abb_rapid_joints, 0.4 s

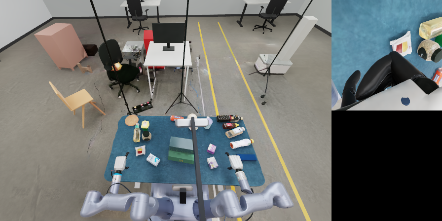R joints 9 -60 2 -106 -79 79 -22, 326 -388 152, 31 37 -88, 93 7 36, 100, tips -25 72 137, -35 160 139, -32 79 89, -45 82 71, -59 81 57. L joints -6 -66 -1 -92 86 85 6, 321 418 167, 45 -29 -85, 88 -2 47, 100, tips -1 72 139, 12 159 143, 18 81 91, 33 83 75, 50 82 65. Camera -69 72 1285, 63 3 -77, 2 -100 -3
T_ROB_R: MoveAbsJ [8.8,-60.4,1.8,-105.6,-78.7,78.8,-21.5], vmax, fine, tool0;
T_ROB_R: g_MoveTo 100.0;
T_ROB_R: Set_thumb [-24.9,72.0,137.1];
T_ROB_R: Set_index [-34.9,160.0,139.5];
T_ROB_R: Set_middle [-32.4,79.4,89.4];
T_ROB_R: Set_ring [-45.0,81.8,71.0];
T_ROB_R: Set_little [-59.5,81.1,57.0];
T_ROB_L: MoveAbsJ [-6.1,-65.8,-0.9,-92.2,85.5,84.7,6.1], vmax, fine, tool0;
T_ROB_L: g_MoveTo 100.0;
T_ROB_L: Set_thumb [-1.5,71.7,139.4];
T_ROB_L: Set_index [12.2,159.4,143.3];
T_ROB_L: Set_middle [17.7,80.6,90.7];
T_ROB_L: Set_ring [32.6,83.0,74.9];
T_ROB_L: Set_little [49.6,81.6,64.9];

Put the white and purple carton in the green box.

T_ROB_R: MoveAbsJ [23.5,-59.7,5.1,-120.5,-51.6,70.2,-51.1], vmax, fine, tool0;
